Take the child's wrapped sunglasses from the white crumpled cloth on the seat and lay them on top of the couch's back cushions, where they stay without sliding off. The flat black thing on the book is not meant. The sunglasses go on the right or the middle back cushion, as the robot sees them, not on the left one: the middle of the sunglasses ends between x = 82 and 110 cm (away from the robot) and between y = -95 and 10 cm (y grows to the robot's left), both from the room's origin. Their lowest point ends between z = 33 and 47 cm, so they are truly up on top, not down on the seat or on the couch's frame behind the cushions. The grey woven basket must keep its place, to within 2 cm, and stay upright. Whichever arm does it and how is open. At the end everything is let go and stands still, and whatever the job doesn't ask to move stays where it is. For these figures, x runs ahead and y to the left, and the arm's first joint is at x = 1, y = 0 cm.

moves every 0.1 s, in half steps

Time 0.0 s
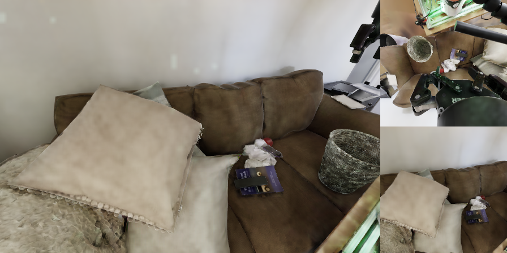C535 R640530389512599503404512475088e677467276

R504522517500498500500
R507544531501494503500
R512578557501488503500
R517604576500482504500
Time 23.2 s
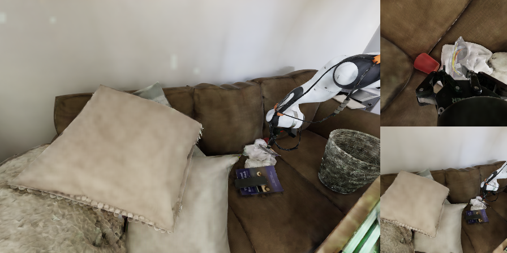C535 R643684465499600505454504411055e646534385

R508474458537500472500
R512470464525500480500
R515470467512502487500
R519470475503504493500
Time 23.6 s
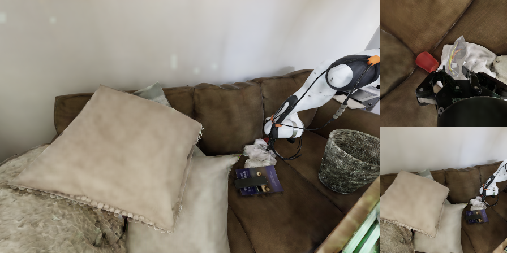C535 R641684462507598519457520412055e637532382

R521470485
R520470487
R515474484
R509480482
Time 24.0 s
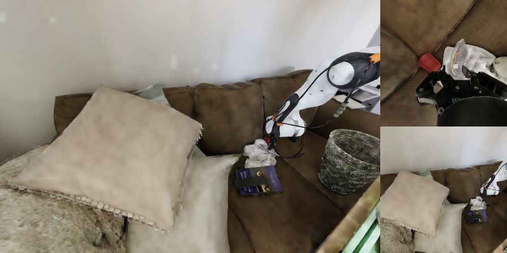C535 R644681462509598520456522413055e637530382

R505488483
R501496487
R499502493
R501504498
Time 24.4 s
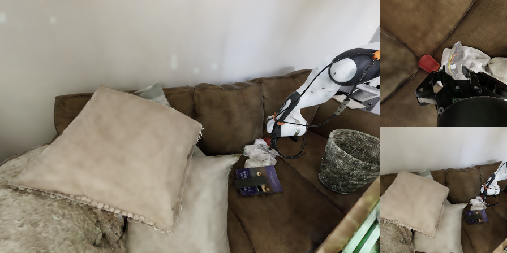C535 R644680460510598519455521413055e636527381

R501506503
R502504505
R501504507
R500504506
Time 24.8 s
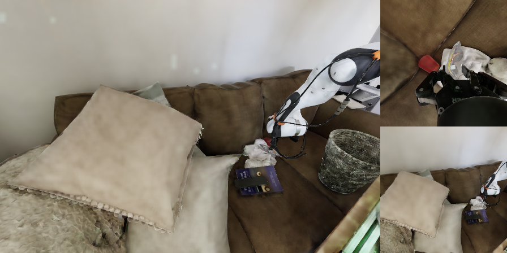C535 R644680460510598519455521413055e636528381

R498504506
R498504506
R498504506
R498504506
R498504506
R498504504
R498506504
R499506502
R499506502
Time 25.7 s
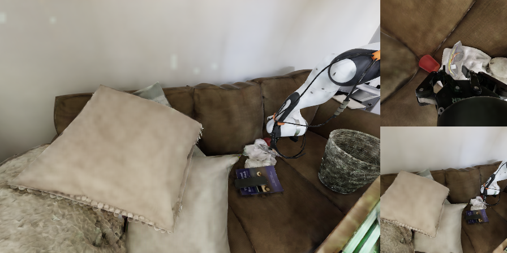C535 R644680460510598519455521413055e636528381

hold
hold
hold
hold
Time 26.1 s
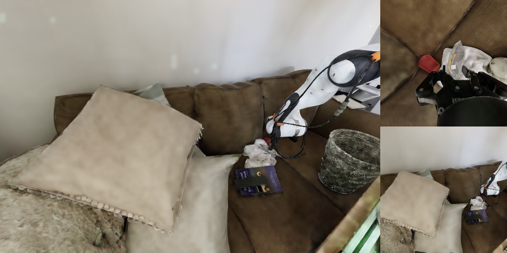C535 R644680460510598519455521413055e636529381

hold
R506500496496502505513
R510502491491504507513
R513502488487506510511
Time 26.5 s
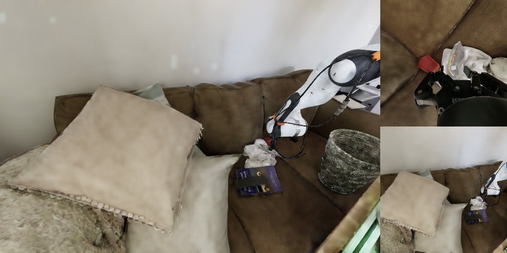C535 R645681460509598518453520414067e638529382

R515500484483506510500
R507496488486504507500
R503496486484504508500
R500498483480504511500
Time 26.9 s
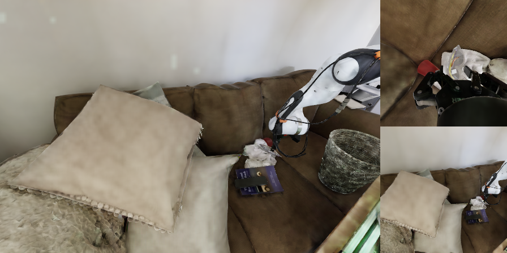C535 R648682459506599511449513415068e642529383

R499500480477506514500
R502498484480506513500
R503500488482504512500
R501504487483504510500
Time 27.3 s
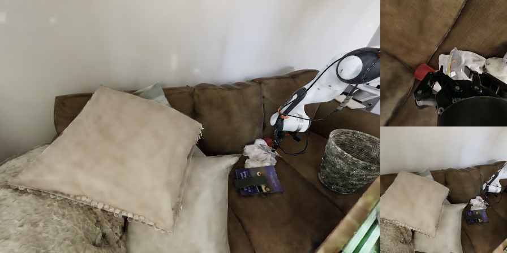C535 R649683457501600504444504417068e647529385

R494510487483504510500
R494514487483504510500
R493514491487502510500
R494518493491500507500
